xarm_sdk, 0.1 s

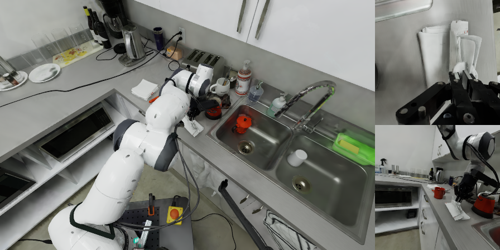R 579 -384 55, -22 22 -95, -46 83 30, 10. Camera -41 -291 862, 59 -6 -81, -11 -99 0
arm.set_servo_cartesian([579.3, -383.9, 55.0, 162.4, -4.9, -149.5])
arm.set_gripper_position(95)

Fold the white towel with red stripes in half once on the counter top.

arm.set_servo_cartesian([582.2, -388.4, 52.0, 163.6, -4.8, -149.8])
arm.set_gripper_position(23)
